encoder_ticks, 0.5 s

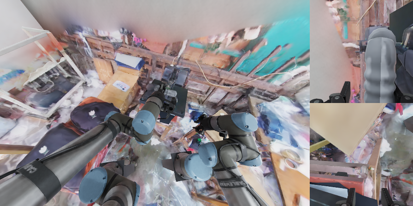R joints -89 -36 -149 -66 96 121, 228 -349 160, 29 10 -95, -85 49 -20, 40. L joints -118 -82 -135 18 90 -270, 415 -122 356, 82 -46 -34, -30 17 -94, 58. Camera 53 5 747, 55 -12 -83, -12 -99 7
1039,1633,354,1295,3144,3419,40,705,1110,515,2250,3073,-1019,58

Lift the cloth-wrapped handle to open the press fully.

1039,1633,354,1295,3144,3419,40,696,1136,798,1796,3084,-1020,58
